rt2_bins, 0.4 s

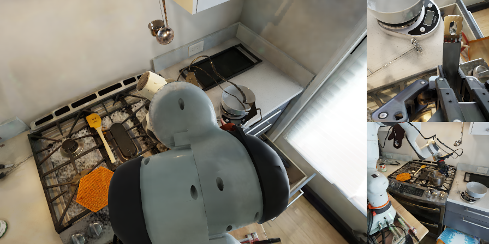R 561 -151 186, 2 -62 -78, -100 -2 -1, 18. Camera 99 36 903, 53 -12 -84, -22 -97 0

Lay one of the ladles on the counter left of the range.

0 128 117 179 128 128 128 255
